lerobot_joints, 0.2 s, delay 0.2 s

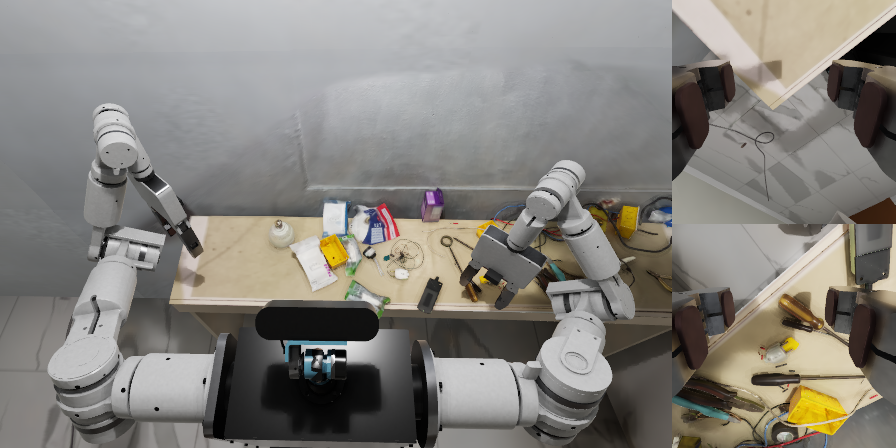R joints 157 -52 51 100 -105 128 -93, 339 -445 105, -3 -1 -100, 65 76 -2, 101. L joints -150 -74 114 -105 -71 149 -23, 438 434 219, -9 -1 -100, -66 -75 7, 102. Camera -114 -38 1245, 51 3 -86, 2 -100 -2
{"right_j1.pos": 156.5, "right_j2.pos": -51.7, "right_j3.pos": 51.0, "right_j4.pos": 99.6, "right_j5.pos": -104.6, "right_j6.pos": 128.4, "right_j7.pos": -93.2, "right_grip.pos": 100, "left_j1.pos": -150.3, "left_j2.pos": -73.7, "left_j3.pos": 113.8, "left_j4.pos": -105.1, "left_j5.pos": -70.7, "left_j6.pos": 148.8, "left_j7.pos": -23.2, "left_grip.pos": 100}

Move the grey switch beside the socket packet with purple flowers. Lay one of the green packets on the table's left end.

{"right_j1.pos": 157.5, "right_j2.pos": -58.1, "right_j3.pos": 47.6, "right_j4.pos": 100.3, "right_j5.pos": -105.0, "right_j6.pos": 127.4, "right_j7.pos": -90.7, "right_grip.pos": 100, "left_j1.pos": -149.6, "left_j2.pos": -76.4, "left_j3.pos": 120.1, "left_j4.pos": -109.1, "left_j5.pos": -73.5, "left_j6.pos": 145.2, "left_j7.pos": -25.9, "left_grip.pos": 100}
